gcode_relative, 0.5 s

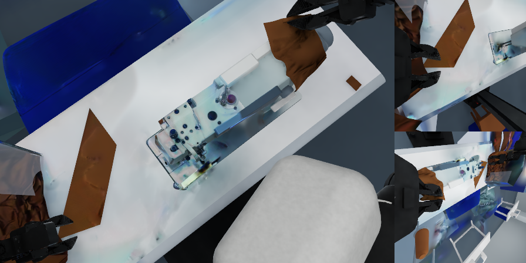R 385 -354 337, 50 48 -72, 84 -46 28, 9. L 338 369 55, -12 -39 -91, -95 30 0, 35. Camera 192 51 1015, 17 -12 -98, -60 -80 0

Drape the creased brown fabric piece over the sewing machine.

T1 G91 G1 X88.7 Y0.5 Z-68.9 A1.6 B-1.7 C-0.4 S0.0
T2 G91 G1 X0.0 Y0.0 Z0.0 A0.0 B0.0 C0.0 S34.2
